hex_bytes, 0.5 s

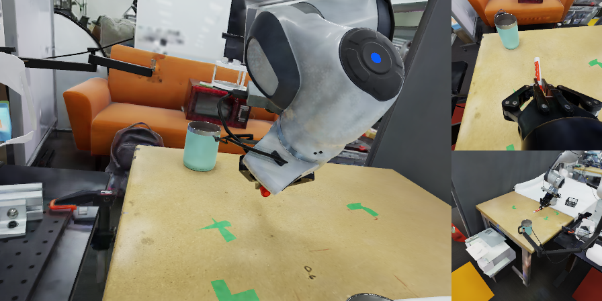R 118 245 517, -4 73 69, 100 0 7, 16. Camera 340, 6 35 94, 98 -18 0

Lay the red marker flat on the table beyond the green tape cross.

64D8508E27FC7F9811FFB
